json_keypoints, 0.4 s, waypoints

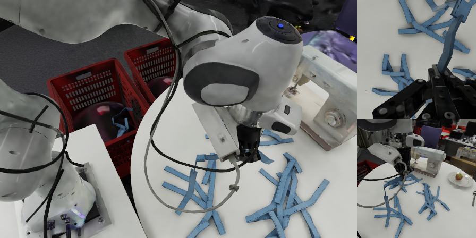R 422 -225 315, -1 -1 -100, 18 98 -1, 4. Camera 144 -432 843, 31 55 -77, 87 -49 0
{"arm": {"points": [422.8, -224.2, 435.2, 419.8, -236.6, 315.3, 424.3, -213.0, 315.1]}}

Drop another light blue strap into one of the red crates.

{"arm": {"points": [435.8, -117.0, 541.3, 433.3, -127.0, 421.3, 436.8, -107.3, 421.2]}}
